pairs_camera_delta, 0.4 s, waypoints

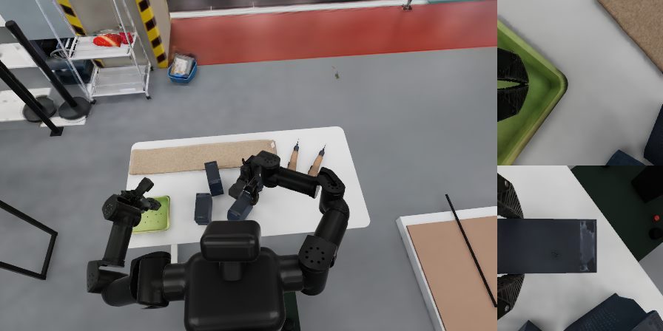R -18 167 1424, -11 66 75, -84 -46 28, 62. L -441 192 1491, 34 17 92, 69 62 -37, 2. Camera 1408, -2 -50 -87

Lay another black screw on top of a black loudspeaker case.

R: position x=+0 y=+0 z=+0 rotation rx=+0.0 ry=-0.1 rz=+0.1 grip=-41 | L: position x=+39 y=-22 z=-58 rotation rx=+0.4 ry=+0.4 rz=-0.1 grip=-2
